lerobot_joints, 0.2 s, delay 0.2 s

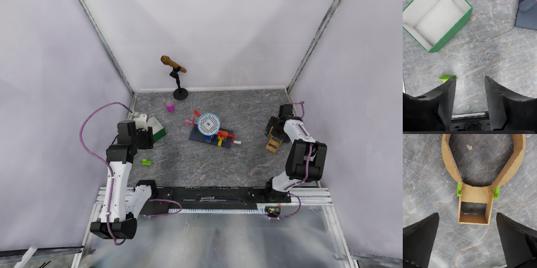R joints -11 89 58 -37 8 17, 310 -372 81, 34 -20 -92, -48 -88 1, 84. L joints 1 46 58 -56 4 4, 216 296 236, 71 -6 -70, -9 -100 -1, 39. Camera -173 0 971, 50 5 -87, 1 -100 -5
{"right_j1.pos": -10.7, "right_j2.pos": 89.3, "right_j3.pos": 58.1, "right_j4.pos": -36.9, "right_j5.pos": 8.0, "right_j6.pos": 17.1, "right_grip.pos": 99, "left_j1.pos": 0.8, "left_j2.pos": 45.9, "left_j3.pos": 57.8, "left_j4.pos": -56.1, "left_j5.pos": 4.1, "left_j6.pos": 4.4, "left_grip.pos": 47}

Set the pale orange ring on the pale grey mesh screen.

{"right_j1.pos": -13.1, "right_j2.pos": 90.0, "right_j3.pos": 57.3, "right_j4.pos": -34.8, "right_j5.pos": 9.3, "right_j6.pos": 20.4, "right_grip.pos": 100, "left_j1.pos": 0.8, "left_j2.pos": 45.9, "left_j3.pos": 57.8, "left_j4.pos": -56.1, "left_j5.pos": 4.1, "left_j6.pos": 4.4, "left_grip.pos": 48}
